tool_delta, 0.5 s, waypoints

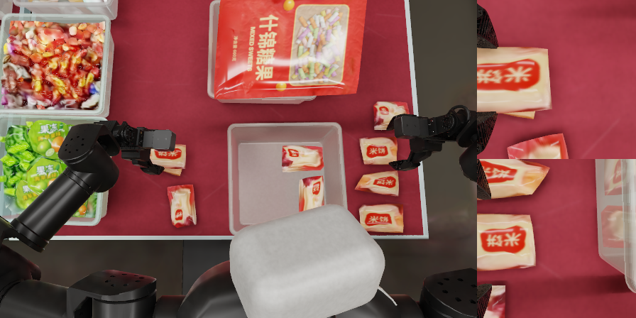R 417 1050 218, -31 95 0, 0 0 100, 90. L -215 1084 199, 31 95 -3, -8 -1 -100, 64. Camera 1124, 0 99 17, 100 0 0

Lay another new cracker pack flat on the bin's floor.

R501500500500500500501 L590526425476498548495
